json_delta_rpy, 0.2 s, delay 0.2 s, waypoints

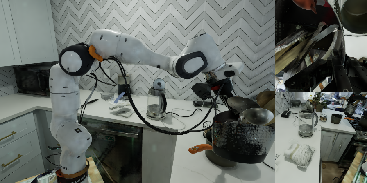R 575 -390 289, 36 -36 -86, 61 79 -7, 4. Camera -47 -659 549, 50 82 -28, 86 -52 0

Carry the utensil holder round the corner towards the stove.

{"arm": {"position": {"x": 19.2, "y": -34.3, "z": -18.8}, "rotation": {"roll": -1.6, "pitch": -0.3, "yaw": -2.6}, "grip": 0.00}}
